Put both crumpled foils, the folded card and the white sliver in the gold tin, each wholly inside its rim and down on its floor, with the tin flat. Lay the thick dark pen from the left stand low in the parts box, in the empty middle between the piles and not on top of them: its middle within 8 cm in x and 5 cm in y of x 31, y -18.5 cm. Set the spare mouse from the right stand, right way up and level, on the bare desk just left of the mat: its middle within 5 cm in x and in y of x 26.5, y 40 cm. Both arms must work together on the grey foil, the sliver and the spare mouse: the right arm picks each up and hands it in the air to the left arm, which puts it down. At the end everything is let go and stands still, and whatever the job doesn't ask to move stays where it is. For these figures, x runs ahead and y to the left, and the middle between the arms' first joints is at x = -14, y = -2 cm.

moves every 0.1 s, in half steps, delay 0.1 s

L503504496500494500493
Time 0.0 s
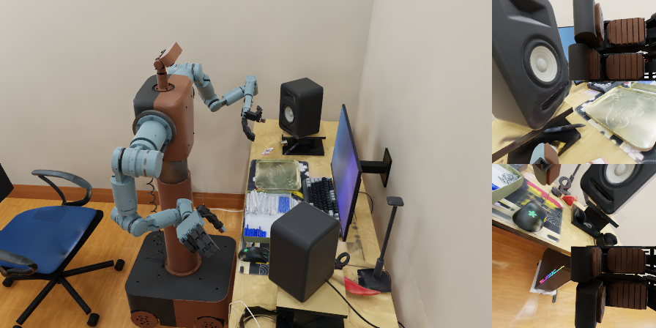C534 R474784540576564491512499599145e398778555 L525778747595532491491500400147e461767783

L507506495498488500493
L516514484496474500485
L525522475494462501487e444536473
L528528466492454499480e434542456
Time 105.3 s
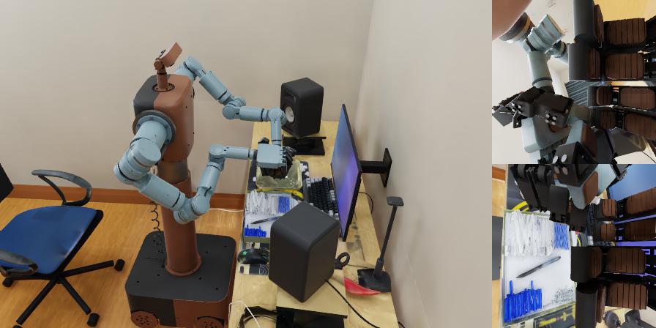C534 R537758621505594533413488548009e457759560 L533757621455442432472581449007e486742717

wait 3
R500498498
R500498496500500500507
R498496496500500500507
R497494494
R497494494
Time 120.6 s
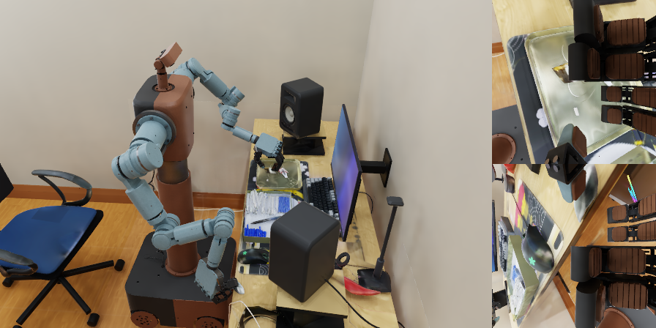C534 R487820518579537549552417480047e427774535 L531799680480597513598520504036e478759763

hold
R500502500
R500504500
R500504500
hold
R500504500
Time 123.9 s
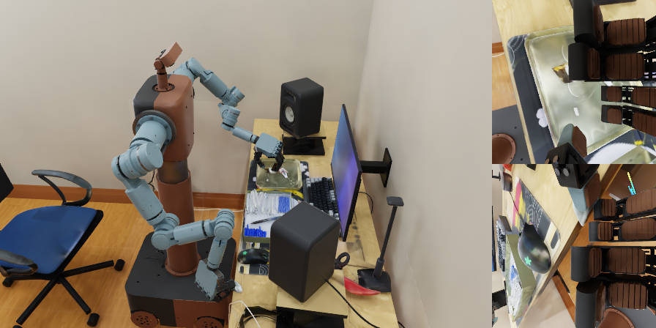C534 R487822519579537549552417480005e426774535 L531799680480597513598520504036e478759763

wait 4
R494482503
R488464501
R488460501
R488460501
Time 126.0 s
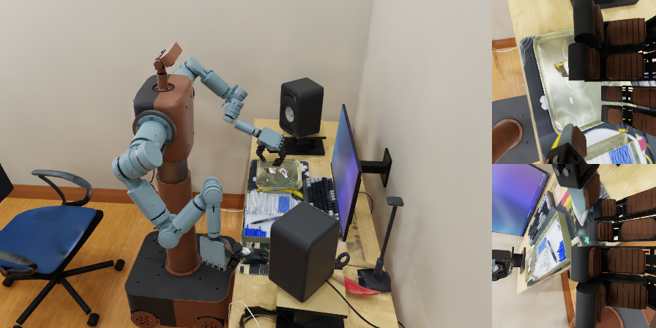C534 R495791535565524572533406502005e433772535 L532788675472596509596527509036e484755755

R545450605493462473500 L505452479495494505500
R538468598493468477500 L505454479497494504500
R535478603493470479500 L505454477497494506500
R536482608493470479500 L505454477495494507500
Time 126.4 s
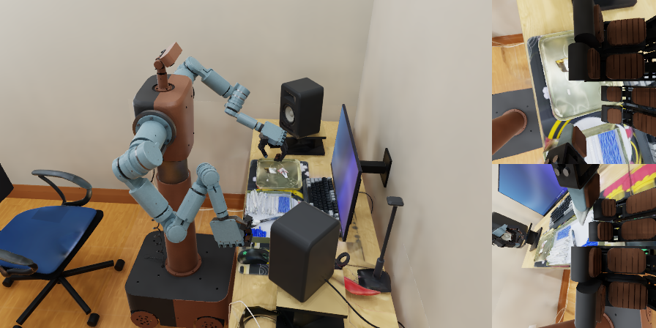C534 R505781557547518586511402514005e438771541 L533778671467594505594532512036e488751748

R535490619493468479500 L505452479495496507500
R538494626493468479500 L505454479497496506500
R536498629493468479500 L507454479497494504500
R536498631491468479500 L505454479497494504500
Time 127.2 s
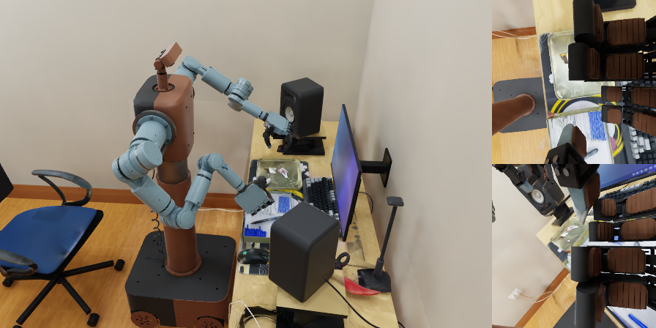C534 R522777611508518598469407520005e444769555 L535761663459591498590540517036e493741736

R538496628491468479500
R540494628493468477500
R536496614493472479500
R531496603494474481500 Le491512495
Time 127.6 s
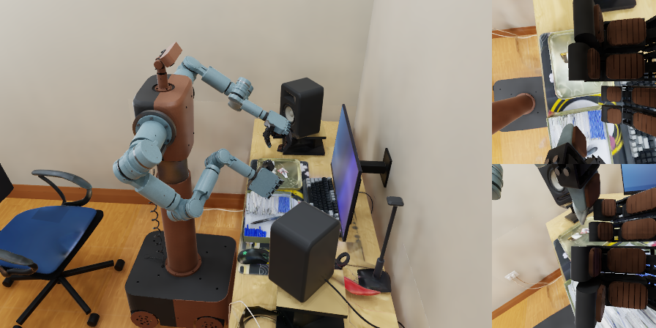C534 R530777638488524596450415515005e451763563 L535761663459591498590540517036e493741735

R521498572494482487500 Le491514493
R513498543497490492500
R506498519
R502500504
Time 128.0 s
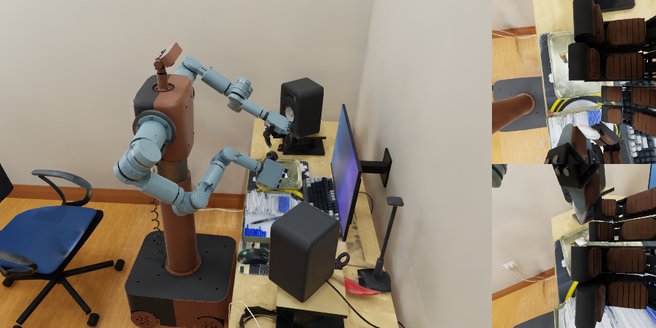C534 R534776652479528594441420511005e455759569 L536760663460591498590540517036e492742734

hold
hold
hold
hold
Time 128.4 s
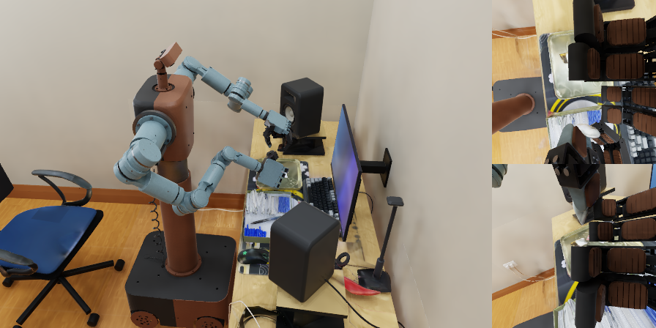C534 R535776652479528594441420511005e455759569 L536760663460592498590540517036e492742734

hold
L500508496
L499516492
L498526486
L498532484
L496528486
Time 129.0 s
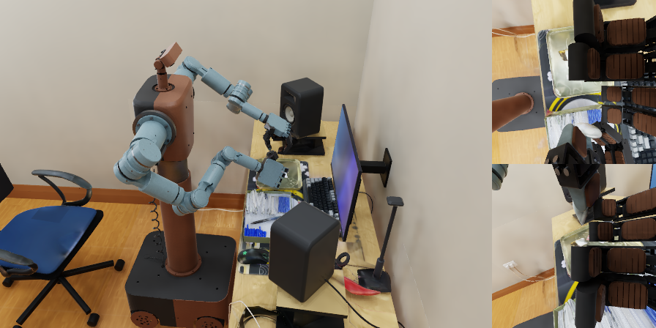C534 R535776652479528594441420511005e455759569 L536764661460592498590540517036e491744733

L497522488
L497512494
L498504498
hold
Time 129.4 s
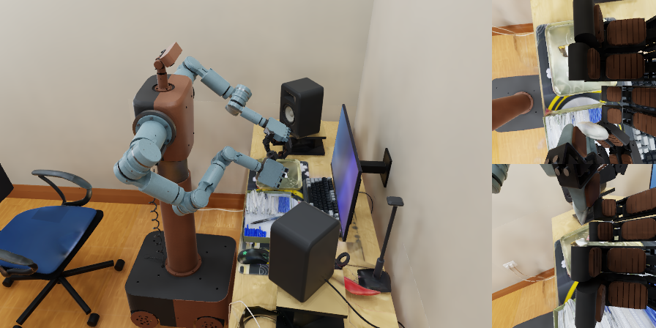C534 R535776652479528594441420511005e455759569 L535768659460592498590540517036e489746732

hold
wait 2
L502502502500500500471
L504504501500500500471
L502504502
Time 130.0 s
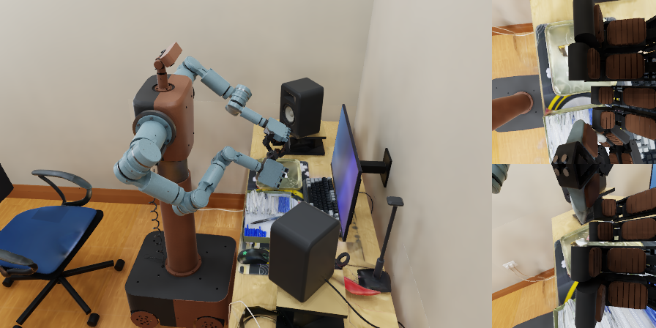C534 R535776652479528594441420511005e455759569 L535768659460592498590540517006e489746732

L500502500
hold
hold
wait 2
L498498498500500500523
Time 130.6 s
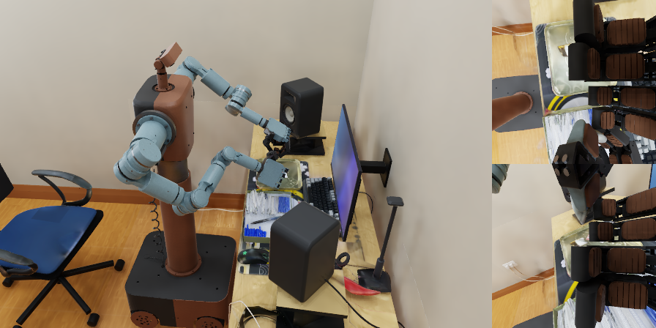C534 R535776652479528594441420511005e455759569 L535768659460592498590540517006e489746732

L496496499500500500523
L498498498500500500510
hold
L501508492
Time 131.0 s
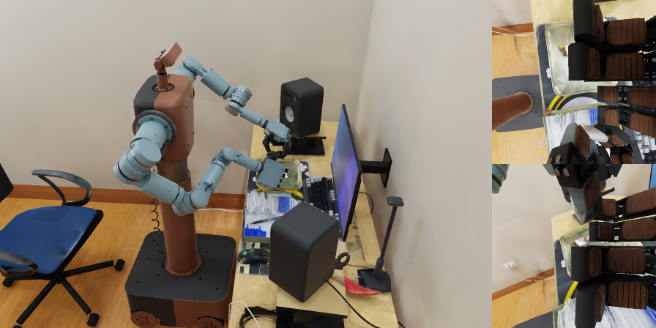C534 R535776652479528594441420511005e455759569 L535768659460591498590540517026e489746732

L500514486
L501512492500502500481
L502506500500502500481
hold
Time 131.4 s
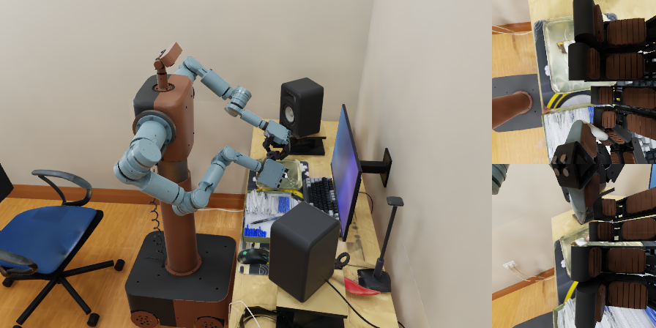C534 R535776652479528594441420511005e455759569 L535770657460592498590540517008e488746731

hold
hold
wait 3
R498496500500500500528
R496490500500500500528
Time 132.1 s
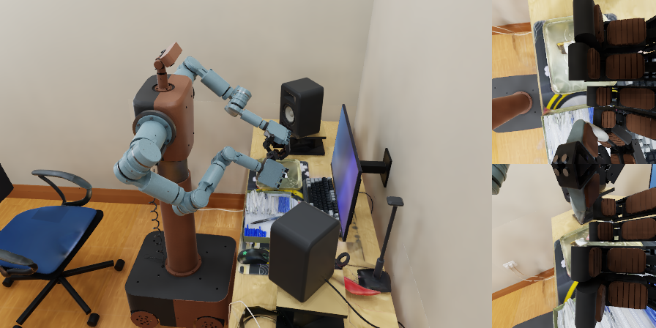C534 R535776652479528594441420511010e455759569 L535770657460592498590540517006e488746732

R498492502500500500513
hold
R499506492
R500512484
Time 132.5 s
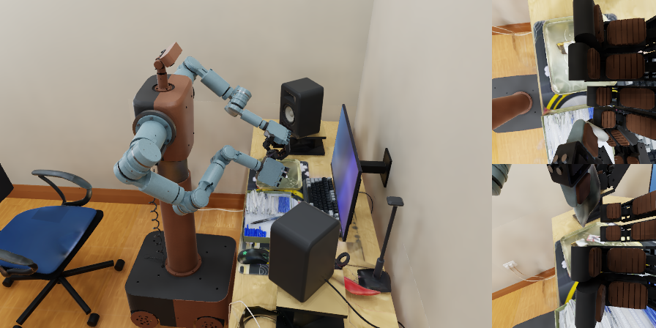C534 R534775652479529593441420511029e455759569 L535770657460592498590540517006e488746732

R502526469
R505534457
R504528463
R503518475
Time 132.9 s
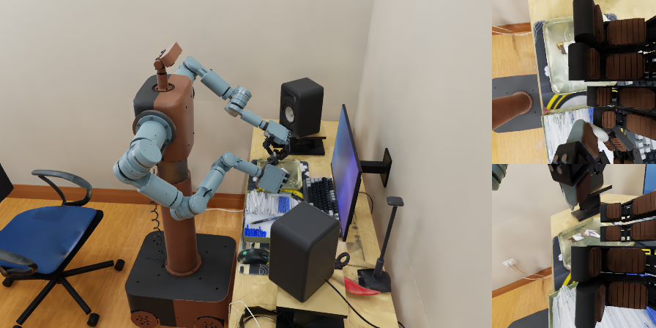C534 R535780646479528593441420511029e453761564 L535770657460592498590540517006e488746732

R501510488
R500504496
hold
hold
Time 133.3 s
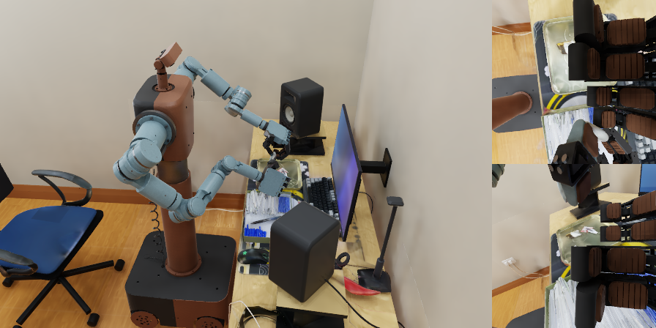C534 R535782643479529593441420511029e452763561 L535770657460592498590540517006e488746732

R498498486502504502500
R496496470506508501500
R492492436514518502500
R487490407521526505500
R475486392529538505514 L503516508496502500500
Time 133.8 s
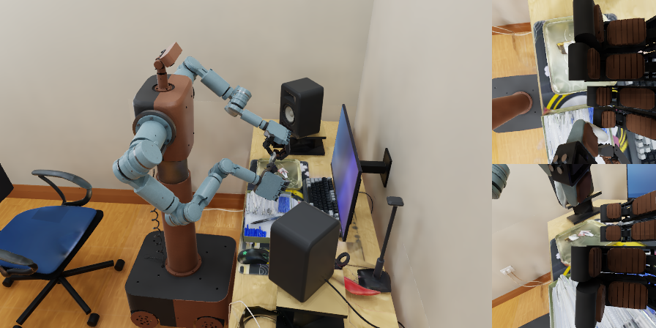C534 R534780634488520597443418510029e447766557 L535770657460592498590540517006e488747733

R466480389535546504514 L506532513492506501500
R455480397536550502524 L512570533482514502500
R452476403538552499519 L518598548474520503500
R448478406538554499527 L531622573472522505500
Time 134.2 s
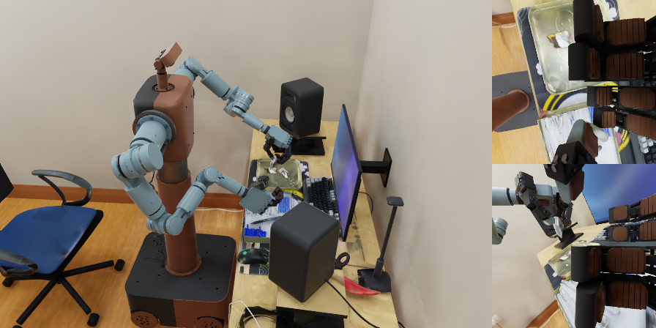C534 R527775610523494597447415507055e430775552 L537780660459591491591541504006e486753745

R450478401540556499520 L546624577467524506500
R453482397542556495525 L543612569474518505500
R457488393541558491518 L537594552482512504500
R461496396537556489520 L519566526492506503500
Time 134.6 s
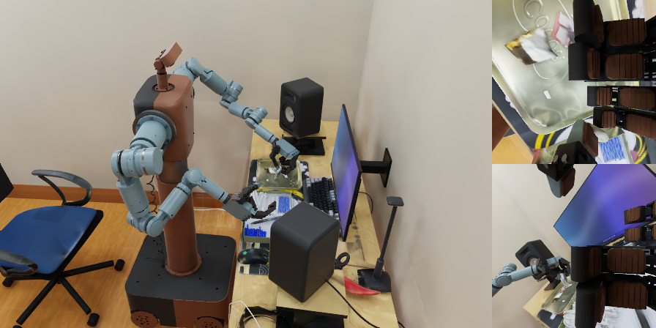C534 R517769588560464572446416503090e411778556 L544804673453586479588543480006e480756769

R466500401533552488514e441498529 L505546511
R471502399530552484518 L496516499500500500527
R475506394530554482513 L490500499500500500527
R477510392528556482516 L494496501500500498513
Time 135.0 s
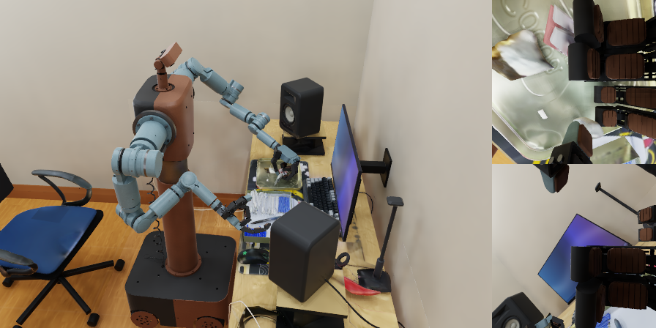C534 R510768565575441530437422506115e400778561 L546810675453585478587543478023e480755770

R478510390530556480511
R480510388530556478515 L496472502500500500506
R482510389528556480511 L495444505500500500506
R497512410520542485510 L497434508500500500508
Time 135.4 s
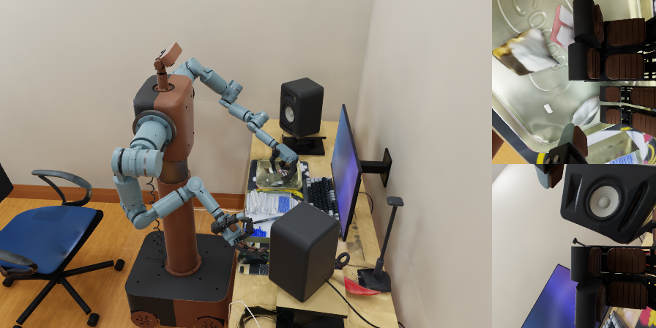C534 R504770540567428483430430518135e401778566 L544807675452585479587543478033e479755772

R514516430515528488506 L497432508500500500507
R530522448507516493500 L499460504
R542524463502506498500 L500488502
R537520475
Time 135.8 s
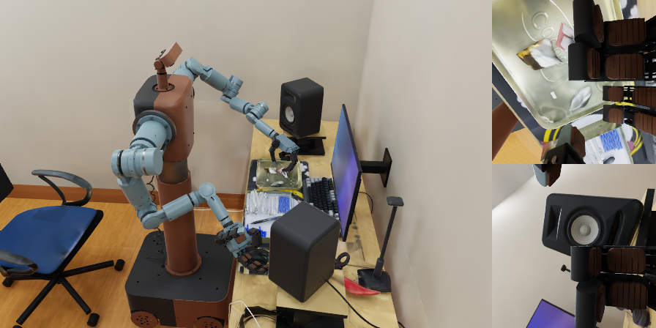C534 R508775526557426464429434525142e410779566 L544796676453585478588543478040e481752776

R528516482
R515508490
R503500496
hold
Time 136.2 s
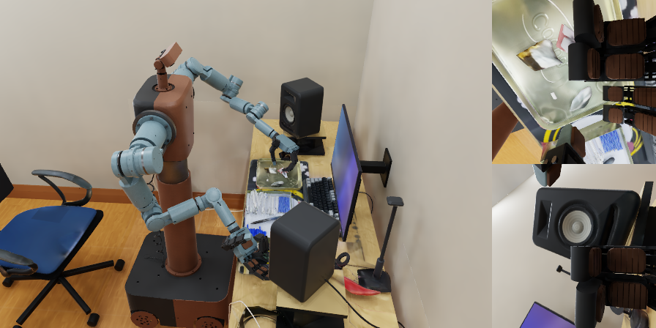C534 R513777523557426464429434525142e414779563 L544796676453585478588543478040e481752776

hold
R509502495
R521502489
R530500484
R536500479
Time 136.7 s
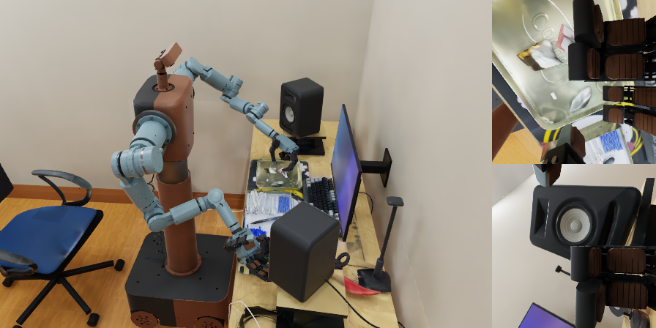C534 R516778522557426464430434525142e417779562 L544796676453585478588543478040e481752776

R536500477
R536500479
R536500481500502498500
R534500482
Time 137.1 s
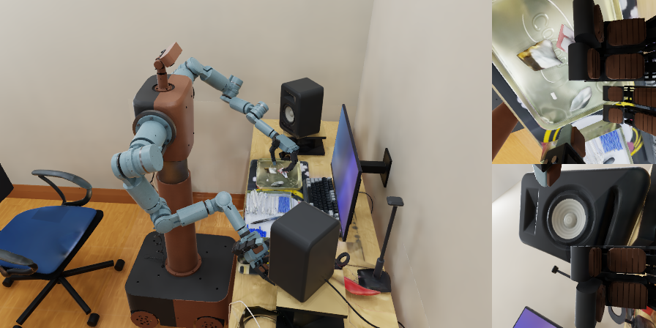C534 R523778517556426464429434525142e423778560 L544796676453585478588543478040e481752776

R532500484
R529500486
R527498489
R527498489
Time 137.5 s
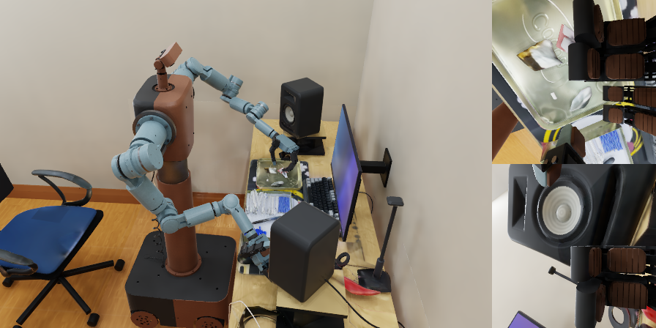C534 R530778514556426463429434525142e429776558 L544796676453585478588543478040e481752776

R525498491
R521500491
R511500495
R504500498
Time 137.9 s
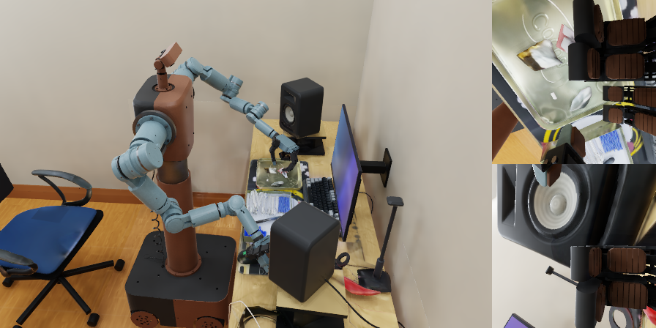C534 R535778512556426463429434526142e434775557 L544796676453585478588543478040e481752776

hold
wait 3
R500504500
R500506500
R500506500
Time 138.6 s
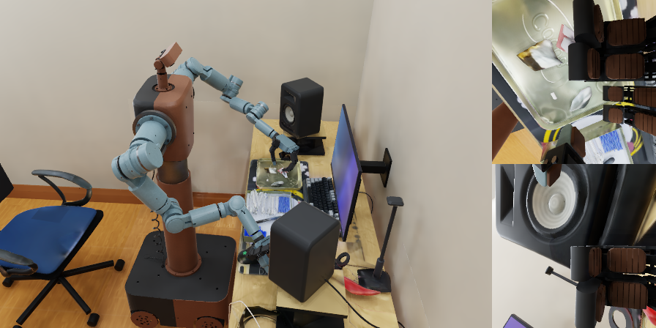C534 R535778512556426463429434525142e434775557 L544796676453585478588543478040e481752776

hold
R500504500
R500504500
R500504500
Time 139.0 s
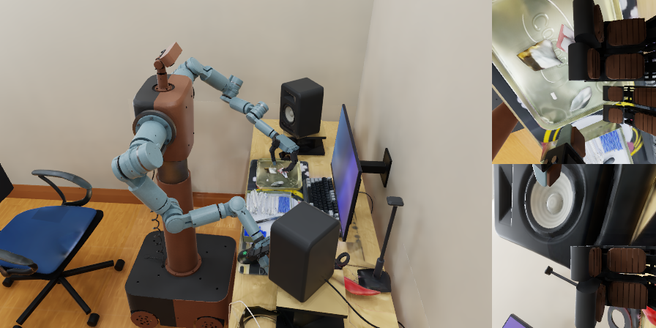C534 R535779512556426463429434525142e434775557 L544796676453585478588543478040e481752776

R500504500
R500506500
R500506500
R500504500
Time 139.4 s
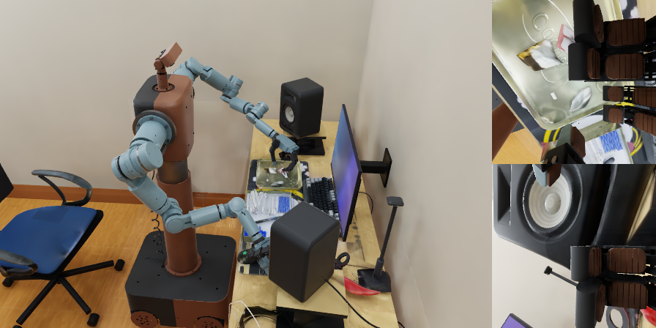C534 R535780512556426463429434525142e434775556 L544796676453585478588543478040e481752776

R500504500
R500506500
R500500500
R500500500
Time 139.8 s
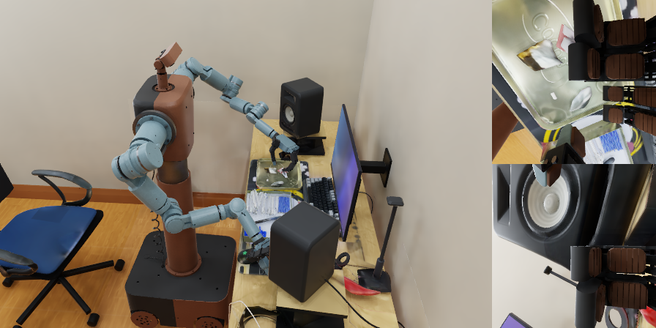C534 R535781512556425463429434526140e434775556 L544796676453585478588543478040e481752776

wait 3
R496506500
R494510501
R484508504
R475504507
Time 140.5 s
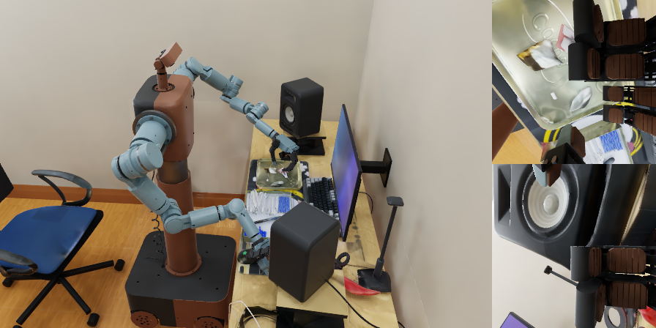C534 R534781512555425463429435526139e432775556 L544796676453585478588543478040e481752776

R471504508
R471504508
R470504506
R470504506
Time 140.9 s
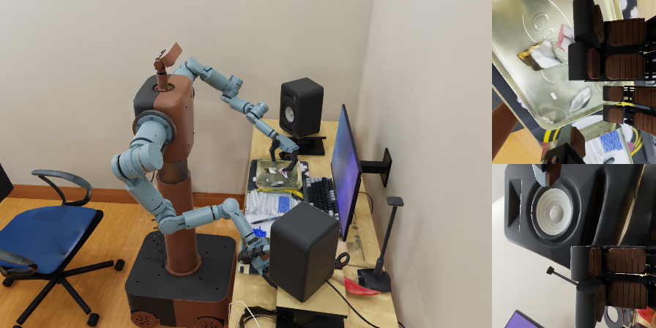C534 R528782514555425464429435526139e427777557 L544796676453585478588543478040e481752776

R471504508
R471504508
R472502505
R476502505
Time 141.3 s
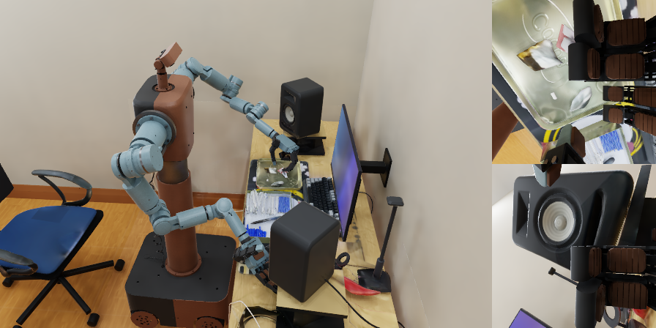C534 R522782515555425463429435526138e421778558 L544796676453585478588543478040e481752776

R482490504
R486478504
R477484507
R465494508
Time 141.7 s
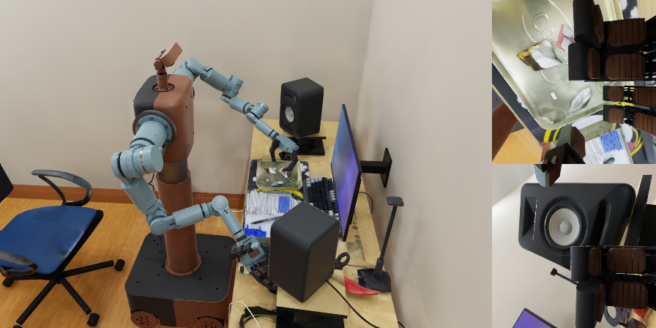C534 R518780516556426463429434526142e418779559 L544796676453585478588543478040e481752776

R476500505
R494500501
hold
hold
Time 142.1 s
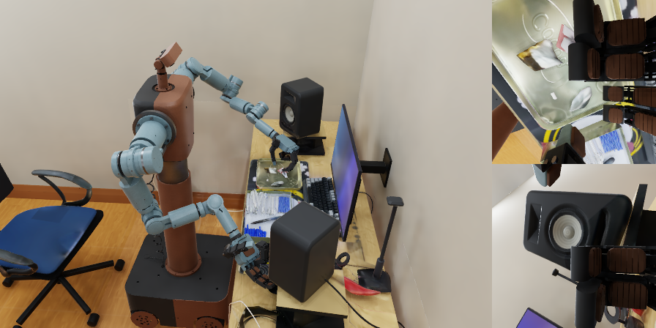C534 R514780517556426463429434526142e414779560 L544796676453585478588543478040e481752776

R487494506506498499500
R471488512510496499500
R459488513532488496493
R454492516552482496493
R468500506550484494490
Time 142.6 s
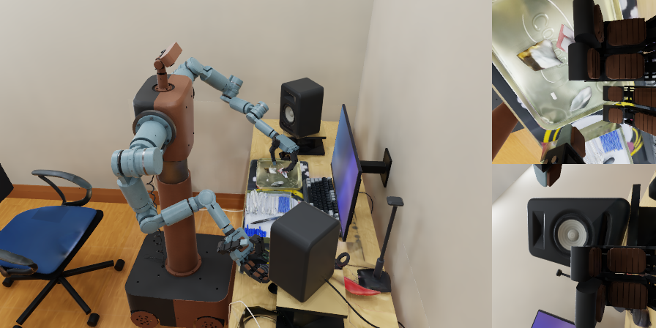C534 R508778519558432455427432509139e408779561 L544796676453585478588543478040e481752776

R492508499541486493494
R501512496540486495490
R505516495544486495492
R509516491548484494488
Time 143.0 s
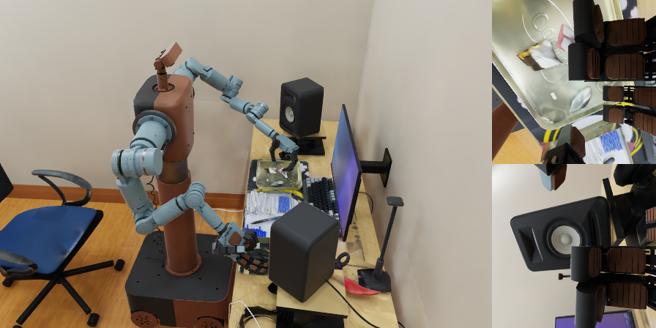C534 R506781520562448442426437477121e406780559 L544796676453585478588543478040e481752776

R511520491550482494491
R513518488546484494489
R512520486544486497493
R514524486546484496489
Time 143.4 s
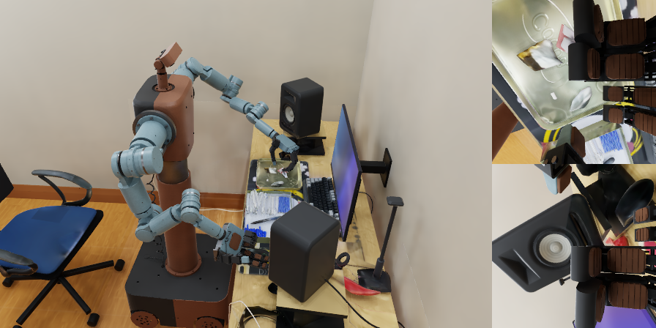C534 R509786519569468435429453447102e409780549 L544796676453585478588543478040e481752776

R518528486550482494492
R526536481556482493489
R532544478560480495493e551484441
R531542476554482495494e560478444
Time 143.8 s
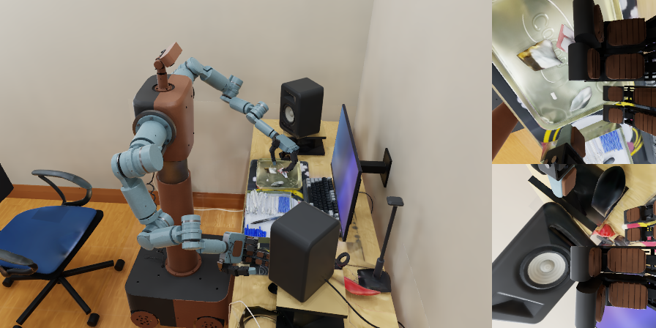C534 R513794517578491438438482424084e414778538 L544796676453585478588543478040e481752776

R534538478548486496500
R524528485532490498500
R515514490520494500500
R505506495510498501500
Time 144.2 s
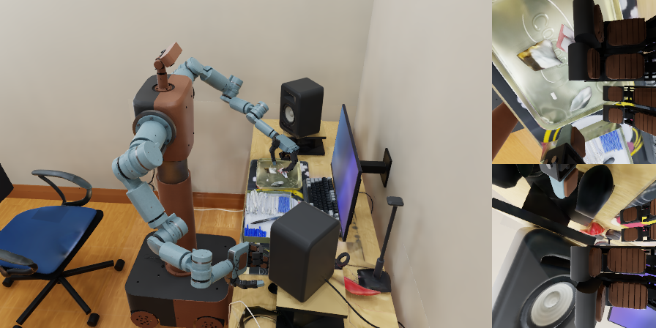C534 R519801514584506446446508416078e424774528 L544796676453585478588543478040e481752776

R501500496
hold
hold
R510510497
R519518494
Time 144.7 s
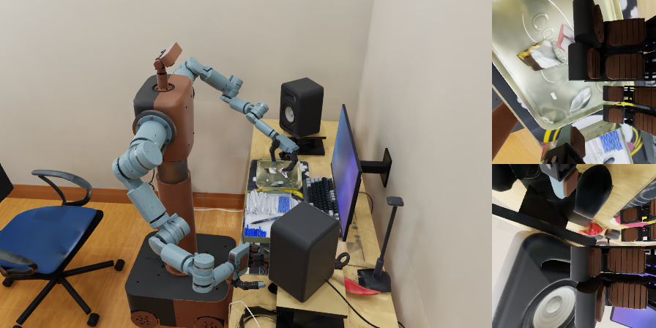C534 R520802514585507447447510416078e426772526 L544796676453585478588543478040e481752776

R529526490
R537532489
R535524488
R529516488
